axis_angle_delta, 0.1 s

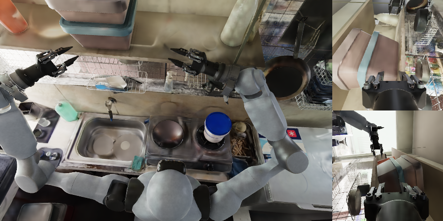R 427 29 859, 23 96 14, 4 -16 99, 43. L 427 407 835, 70 -71 8, -1 -13 -99, 42. Camera -81 17 1282, 53 3 -85, 8 -100 2

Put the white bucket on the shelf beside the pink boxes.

right position: -1.3 -3.9 -4.4; rotation: 0.41 -0.91 0.08 6.4; gripper: 5.6
left position: -0.5 -5.4 -4.2; rotation: 0.63 0.19 -0.76 4.1; gripper: 5.5
